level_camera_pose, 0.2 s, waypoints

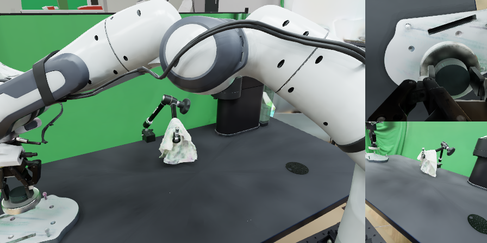R -424 436 517, 0 100 1, -99 0 -16, 47. Camera 561, 0 41 91, 100 0 0
R394609379500600501401500484047

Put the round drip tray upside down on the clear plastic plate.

R394610379500600500401500483007
